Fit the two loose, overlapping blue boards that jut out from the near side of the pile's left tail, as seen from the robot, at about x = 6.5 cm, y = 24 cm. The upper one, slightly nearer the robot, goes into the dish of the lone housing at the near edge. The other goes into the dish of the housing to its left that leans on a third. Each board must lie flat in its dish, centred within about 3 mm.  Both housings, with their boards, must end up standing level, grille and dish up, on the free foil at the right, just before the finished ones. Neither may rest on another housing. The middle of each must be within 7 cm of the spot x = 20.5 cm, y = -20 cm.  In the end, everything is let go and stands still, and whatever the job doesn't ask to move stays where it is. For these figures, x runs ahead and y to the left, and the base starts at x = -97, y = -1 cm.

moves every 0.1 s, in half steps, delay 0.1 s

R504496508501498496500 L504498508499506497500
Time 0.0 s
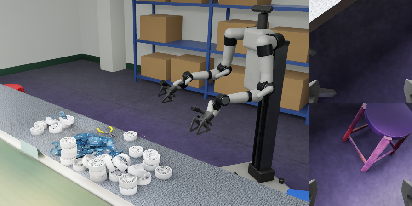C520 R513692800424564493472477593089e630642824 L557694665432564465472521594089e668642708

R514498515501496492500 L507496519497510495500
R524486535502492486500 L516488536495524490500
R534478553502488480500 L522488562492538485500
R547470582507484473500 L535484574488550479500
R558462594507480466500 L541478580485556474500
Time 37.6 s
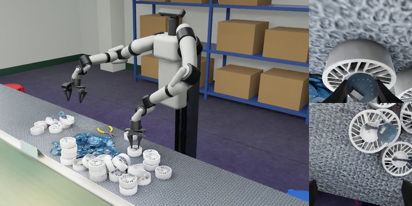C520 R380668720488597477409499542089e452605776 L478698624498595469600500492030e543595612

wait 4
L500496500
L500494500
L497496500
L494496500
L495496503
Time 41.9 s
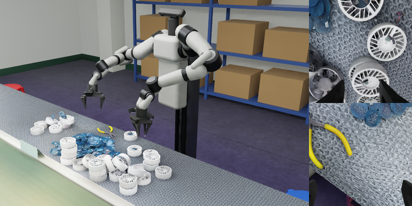C520 R415673701502596471400502498089e459606782 L489670606498600500586502552036e567577608

R623522439496454499500e421376467 L584500385506462502500
R615518448500454503500e437418454 L584498382504462501500
R616504428495450506500e463472448 L570496399503468503500
R630498405488442508500e481520448 L559496414503472503500
R636502401488440505500e493546447 L544498435503478503500
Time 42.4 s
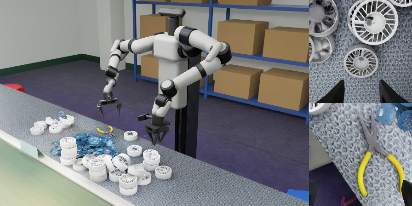C520 R442681691514595474406504466089e450595777 L507668580495600504566501575036e577570610

R630506408489444501500e495556444 L538498446502482501500
R583514423490466502500 L524498465500488503500
R538530446493484505500 L518498476500492503500
R526544467497494500500 L509500486
R525550479e502530470 L505498491
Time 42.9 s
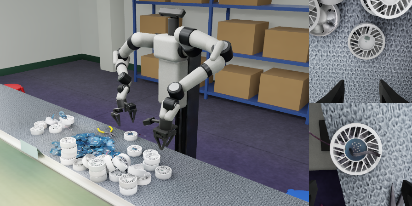C520 R465688674521594474421500438089e451607767 L513668570493600504558500582036e578569611

R513536485e498516475 L501498496
R509520486 L501498496
R497502485 L501498496
R500496487 L501498496
R498500496 L504498495
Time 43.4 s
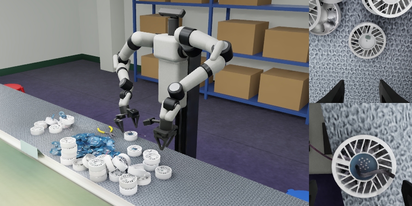C520 R468694673523594474421502438089e451611763 L513668570493600504557500582036e578569611

R497500495
R497500495
R497500495
R498498496
hold
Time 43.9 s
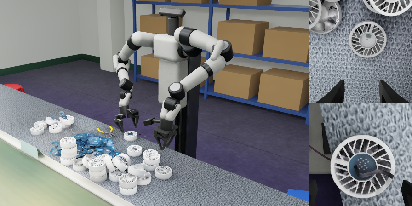C520 R468694673522594474421502438089e451611763 L514668570493600504557501582036e579569611

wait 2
R502506494
R506512490499500502500
R507520485
R513526488499500502500
R513528490
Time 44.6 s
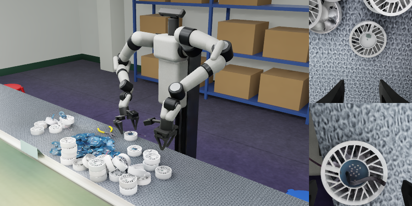C520 R467696669520594472421498438089e452614761 L514668570493600504557501582036e579569611

R515528494
R512528502e502508488
R510532513506502500500e502506491
R507522516507502498500
R502504504
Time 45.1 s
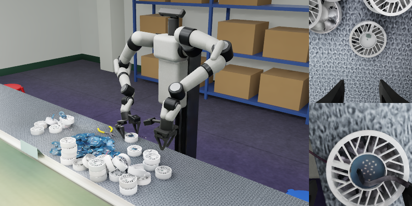C520 R469702668520594473422499438089e453617759 L514668570493600504557501582036e579569611

hold
R503500503
R503502503
R503502503
hold
hold
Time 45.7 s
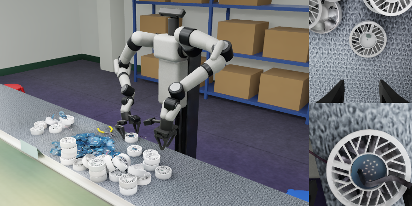C520 R470702668521594473422499438089e453617758 L514668570493600504557501582036e579569611

hold
R498500493
R498500487
R504498477
R504500477
R508498478
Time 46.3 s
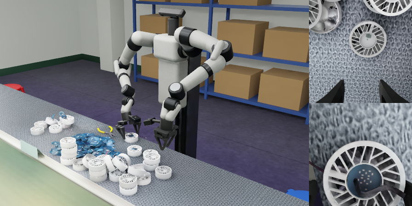C520 R470701665521594472421500439089e453618756 L514668570493600504557501582036e579569611

R507498482
R505502494
hold
R497504503
R497502503
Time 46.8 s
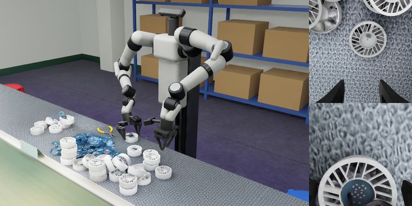C520 R471701662521594472421499439089e453620754 L514668570493600504557501582036e579569611

hold
hold
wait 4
R500502500500500500478
R500502500500500500478
R500500500500500500489
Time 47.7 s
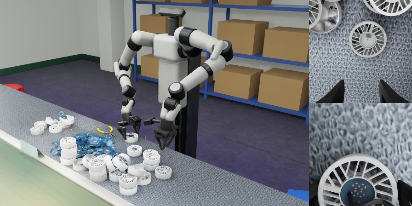C520 R471701662520594472421499439075e453620754 L514668570493600504557501582036e579569611

R500500500500500500493
R501500498500500500493
R501500498500500500493
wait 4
R500490500
R500478500
R495450506
R489426507
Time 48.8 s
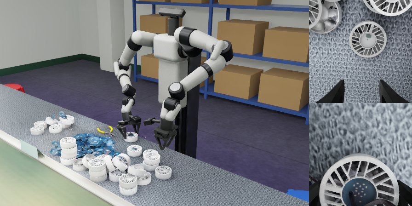C520 R471697662520594473421499439075e452617756 L514668570493600504557501582036e579569611

R449438538500510500490
R415460567500520500490
R388486592502526504490
R400502599503526500490e490408565
R407506594501524498490e490404549
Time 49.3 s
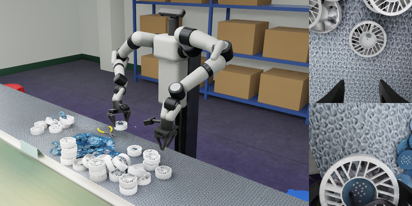C520 R455687675517594470414499450075e449604766 L514668569493600504557501582036e579569611

R390500590500524503490
R377494590500526506490
R388496592502526501490
R397502594502524501490
R393500590502524504490
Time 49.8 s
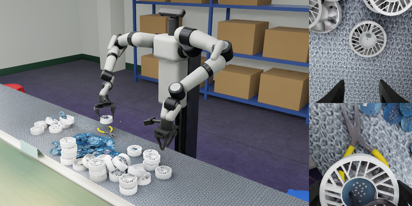C520 R429687696512594467405501468075e447584775 L514668569493600504557501582036e579569611

R391498589500526503490
R392496587499526502490
R395496587502524501490
R401496584500522500490
R408498572499522502490
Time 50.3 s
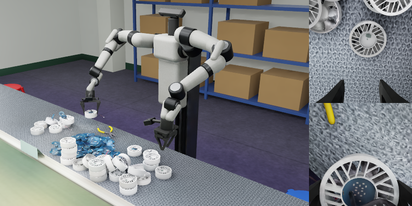C520 R400686720502594466400499491075e448578776 L514668570493600504557501582036e579569611

R418504566500522500490
R441522545498516499490
R460538526496508499490
R488550505
R501552498
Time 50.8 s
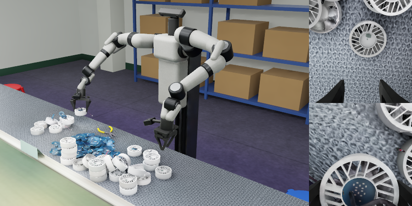C520 R385692734497595468400499504075e447584775 L514668570493600504557501582036e579569611

R503540490
R501530490
R497516495
R497510495
R498508496
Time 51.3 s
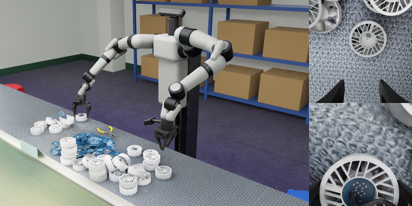C520 R386699733498594467400499504075e447592774 L514668570493600504557501582036e579569611

R498508496
R498506496
R498506496
R497502495
R500502497
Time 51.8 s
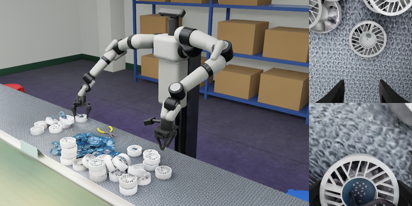C520 R385701732498594467400499503075e448593774 L514668570493600504557501582036e579569611

hold
hold
R501502498500500500514
R501502498499500502513
R501502498499500502510
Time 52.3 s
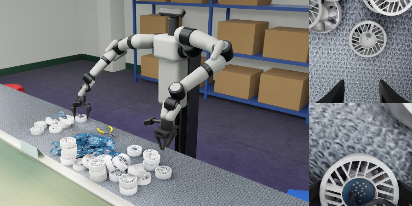C520 R386701732498594467400499503085e448594774 L514668570493600504557501582036e579569611

hold
R496496499
R494496498
R497486497
R497474497
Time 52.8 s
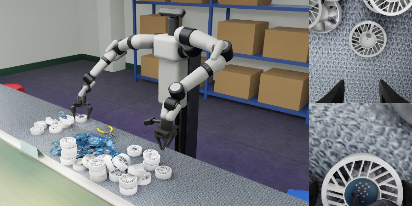C520 R386701732498594466400499503086e448592774 L514668570493600504557501582036e579569611

R499444502
R498420506
R511404483502496501500
R530402465503494503500
R565442426503488500500
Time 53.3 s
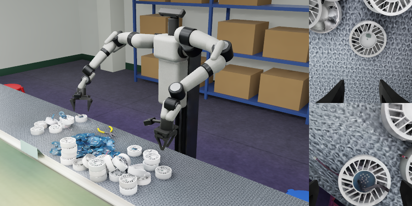C520 R390683727499594465400499500086e447580776 L514668570493600504557501582036e579569611

R581480411503484500500
R592502397500482500500
R598508397500482497500
R595504394498482499500
R590498390499482502500
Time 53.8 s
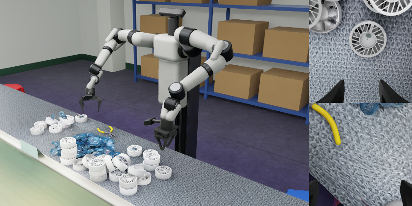C520 R409681706504594467401500487086e447578775 L514668569493600504557501582036e579569611

R595502391500482500500
R594502389498482499500
R594500386498482499500
R597498385497482497500
R601496384497482497500
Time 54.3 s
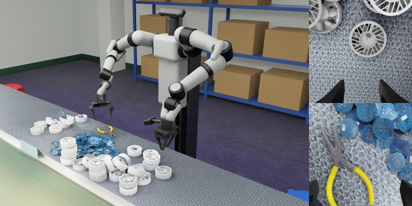C520 R431682680507595469404499473086e446595768 L514668569493600504557501582036e579569611

R597494385497482497500
R597494383497480497500
R591494386498480499500
R590496390500482500500
R590494390498482499500
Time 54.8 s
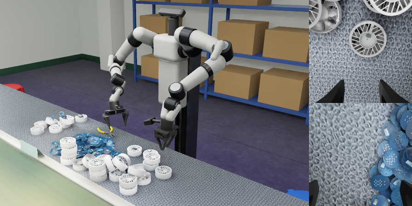C520 R457682651514594470410500457086e446612745 L514668569493600504557501582036e579569611

R580498403498482499500
R572502414500484500500
R556518434502490501500
R548532446500494500500
R531544466
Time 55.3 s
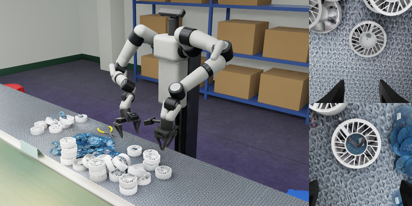C520 R472685631517594471415499448086e450619725 L514668569493600504557501582036e579569611

R522552480
R515540492
R511526496
R508510496
R508504496
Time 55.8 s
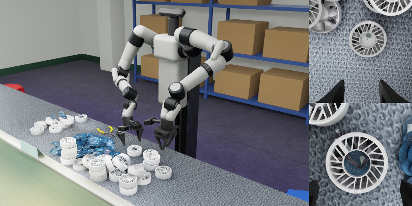C520 R475693628518594471415500448086e453622720 L514668569493600504557501582036e579569611

R504506501
R503506503
R504504501
R504504501
R503504503
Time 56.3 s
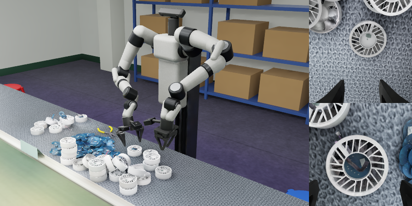C520 R475693628518594472415500448086e454622720 L514668569493600504557501582036e579569611

hold
hold
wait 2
R504508495
R508514491
R512522489497500500500
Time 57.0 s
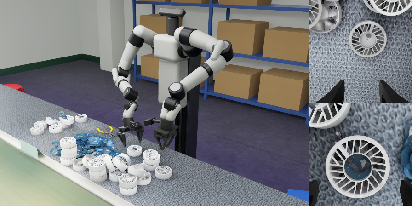C520 R475695628517594472415500448086e455623719 L514668569493600504557501582036e579569611

R514522486
R512526489
R509524489
R508518491
R506512492
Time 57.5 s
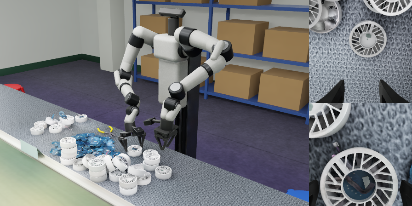C520 R477701625517594471415499447086e457626717 L514668569493600504557501582036e579569611

R502506494
R502500494
hold
hold
hold
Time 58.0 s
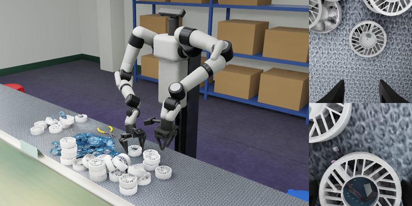C520 R478702625517594471415499447086e458626716 L514668569493600504557501582036e579569611

hold
R498500499500500500481
R498500499500500500481
R500500500500500500490
R499500502500500500493
R499500502500500500493
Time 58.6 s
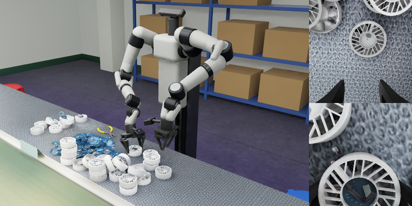C520 R478701624517594470415499447075e458626717 L514668569493600504557501582036e579569611

R500500500500500500493
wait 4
R500488500
R500476500
R495446506
R483424517
R446440554502504501490
R418468588503512500490
R390498617507516501490
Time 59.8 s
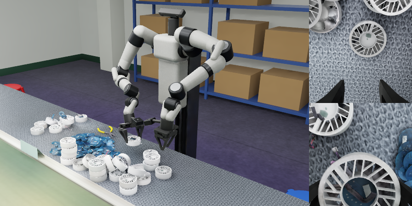C520 R472687631517593467414498449075e452620726 L514668569493600504557501582036e579569611

R391506620506516502490
R406506617503512500490
R410506612501512498490
R403506614503514500490
R403504617503514500490
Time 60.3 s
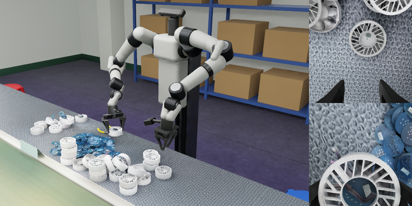C520 R445687659512594467408498460075e445609751 L514668569493600504557501582036e579569611

R407502615504514498490
R407504615504514498490
R410504612503512500490
R409504614504512498490
R405506618504514498490
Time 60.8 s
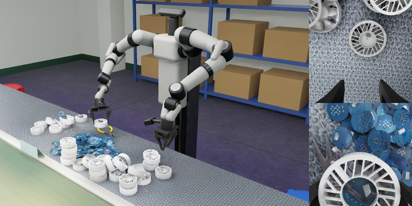C520 R424687681509594466405497469075e445595767 L514668569493600504557501582036e579569611

R403502617503514500490
R412502609504514498490
R419504602504512498490
R434514578501510498490
R447528565501508498490
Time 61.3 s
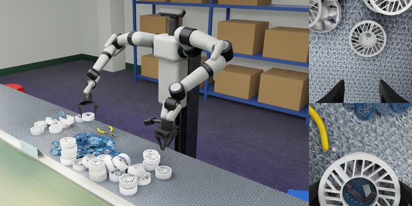C520 R399688709504594467402497480075e446586773 L514668569493600504557501582036e579569611

R477546536
R498556509
R509548492
R509536489
R498522496
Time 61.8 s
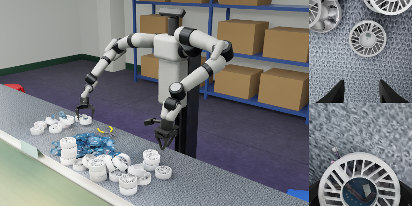C520 R397698714505594467402499482075e447592773 L514668569493600504557501582036e579569611

R496514499
R500510497
R503510497
R501510498
R501508498
